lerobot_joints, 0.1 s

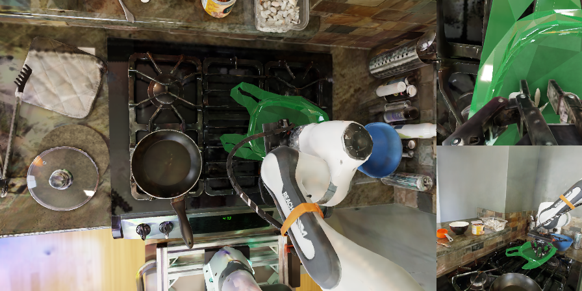R joints -19 -1 3 -143 1 143 67, 454 -124 73, 0 0 -100, 99 12 0, 28. Camera 452 209 770, -1 -21 -98, 0 -98 21
{"j1.pos": -18.7, "j2.pos": -0.5, "j3.pos": 3.4, "j4.pos": -142.5, "j5.pos": 0.8, "j6.pos": 143.0, "j7.pos": 66.5, "grip.pos": 32}

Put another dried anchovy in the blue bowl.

{"j1.pos": -18.7, "j2.pos": -0.5, "j3.pos": 3.4, "j4.pos": -142.5, "j5.pos": 0.8, "j6.pos": 143.1, "j7.pos": 66.6, "grip.pos": 29}
